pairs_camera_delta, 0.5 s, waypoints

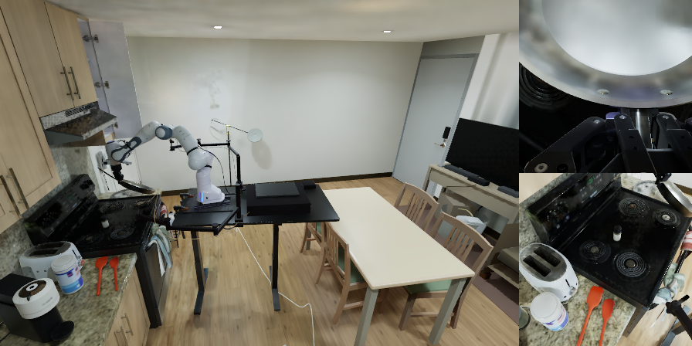R -1146 79 2020, 0 92 40, 80 24 -55, 20. Camera 1212, 0 -92 -40

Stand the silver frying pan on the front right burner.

position x=-15 y=+66 z=+62 rotation rx=-0.1 ry=-0.2 rz=+0.1 grip=-20
